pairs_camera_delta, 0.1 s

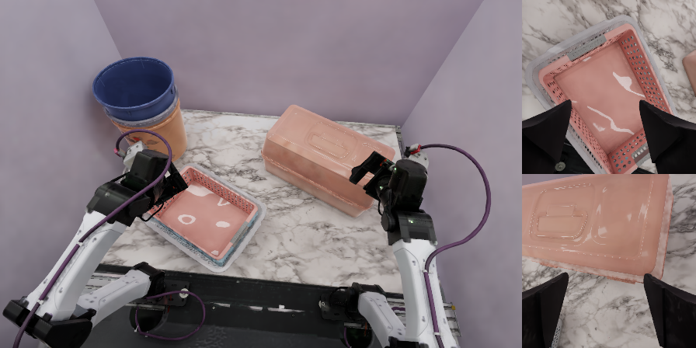R 307 9 790, 13 -49 86, 86 48 15, 90. L -264 42 793, -13 -21 97, 86 -51 1, 84. Camera 939, 2 -54 -84

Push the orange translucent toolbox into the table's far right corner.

L: position x=-1 y=+42 z=+1 rotation rx=-11.5 ry=-1.9 rz=-9.7 grip=-5
